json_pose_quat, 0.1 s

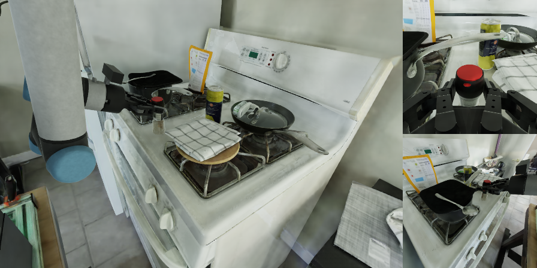R 456 173 103, 91 0 -41, 0 -100 0, 40. Camera 245 -358 373, 50 67 -55, 82 -57 4
{"arm": {"position": [0.456, 0.173, 0.103], "rotation": [0.001, 0.838, 0.002, 0.545], "gripper": 0.040}}

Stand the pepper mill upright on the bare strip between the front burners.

{"arm": {"position": [0.458, 0.172, 0.097], "rotation": [0.002, 0.837, 0.001, 0.547], "gripper": 0.000}}
